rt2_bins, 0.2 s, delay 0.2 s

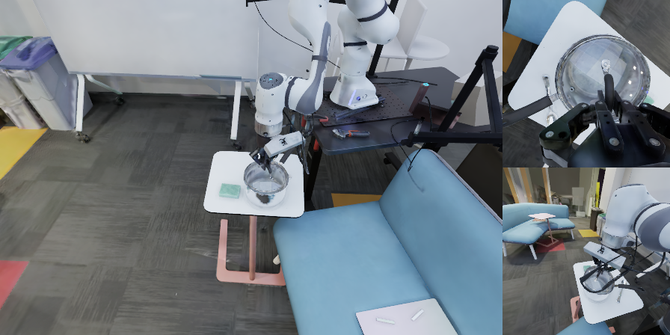R 473 346 163, 0 0 -100, 93 36 0, 13. Camera 662 1035 873, -13 -69 -71, -98 19 0

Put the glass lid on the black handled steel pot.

0 127 128 125 128 128 128 255
